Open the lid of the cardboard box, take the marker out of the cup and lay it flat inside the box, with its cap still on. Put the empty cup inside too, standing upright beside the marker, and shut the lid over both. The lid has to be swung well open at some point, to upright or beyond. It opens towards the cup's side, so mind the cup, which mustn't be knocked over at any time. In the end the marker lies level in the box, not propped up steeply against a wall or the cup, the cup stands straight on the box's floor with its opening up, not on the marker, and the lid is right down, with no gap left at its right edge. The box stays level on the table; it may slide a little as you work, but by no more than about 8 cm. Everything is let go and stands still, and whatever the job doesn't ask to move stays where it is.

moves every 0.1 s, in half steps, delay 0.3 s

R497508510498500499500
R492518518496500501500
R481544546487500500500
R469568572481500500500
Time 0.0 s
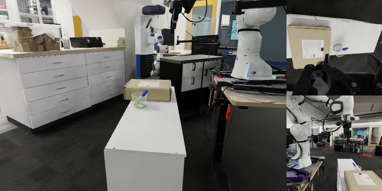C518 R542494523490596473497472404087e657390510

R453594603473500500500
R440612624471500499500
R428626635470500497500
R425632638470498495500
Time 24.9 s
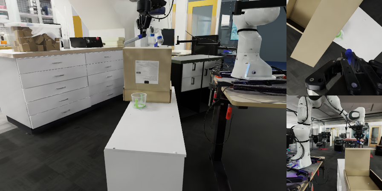C518 R500498512493599487555493416017e617395506

R525520674487464529490
R520536670488470525490
R511570644490476520490
R497596621491480516490
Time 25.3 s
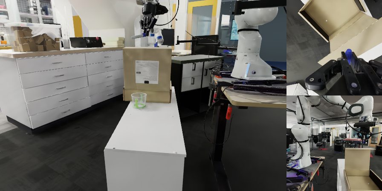C518 R504497538483596478570496429017e619394512

R481638574494486511490
R471670539498490508490
R465694512500494506490
R463708499500498506490
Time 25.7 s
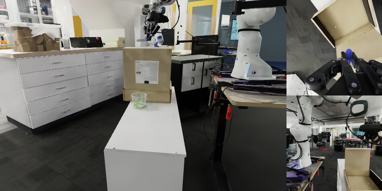C518 R508509558479594471577498436017e612398517

R464710493500500506490
R466708494502500507490
R468706494502502507490
R471704493502502507490
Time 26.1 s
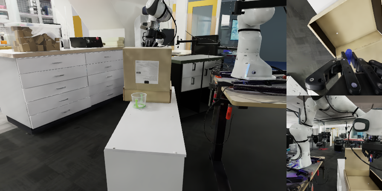C518 R504542556481593470579497439017e594410520

R472692495502504507490
R473680498502504507490
R475646505502504507490
R477616512503504509490
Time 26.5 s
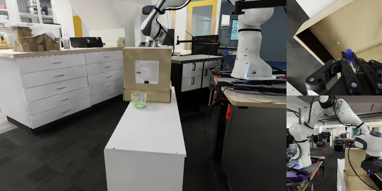C518 R502572552481593469580496439017e581426524

R480580517503504509490
R483554520503504509490
R488530519503504509490
R490518520504504508490
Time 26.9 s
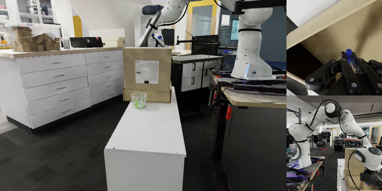C518 R501589550481593469580496440017e574438526

R493508517502504507490
R495504515502506507490
R498502514502506507526
R500502515502506507526
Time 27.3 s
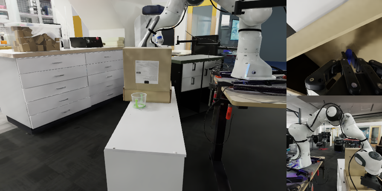C518 R499593551481593469580497440017e572443528

R500502515503504505526
R500502513503504505519
R503502511503504505510
R504502508
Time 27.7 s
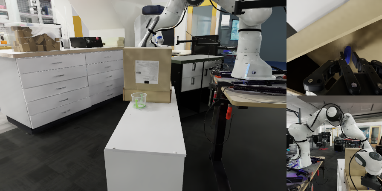C518 R499593551480593469579497439033e572444528

R505500504
R506498500
R506498495
R506496495
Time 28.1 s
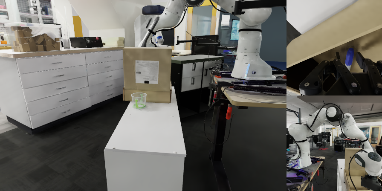C518 R498594553477593470578500438043e573444529

R506496495
R505496497
R503494499
R501494498
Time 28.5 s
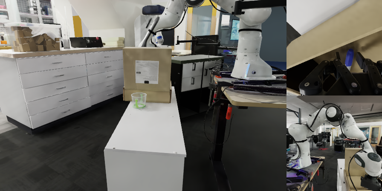C518 R499594553477593471578500438043e573444529

R501494498
R501494498
R501494498
R501494498
R501496498
hold
